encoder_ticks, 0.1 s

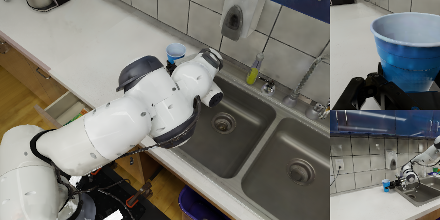R joints -31 66 36 -89 72 137 34, 739 161 239, 41 87 -27, 90 -43 0, 70. Camera 37 -351 1098, 44 36 -83, 63 -78 0
1695,2799,2461,1037,2866,3603,2434,70

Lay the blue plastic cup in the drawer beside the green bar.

1703,2762,2449,1029,2823,3590,2453,30
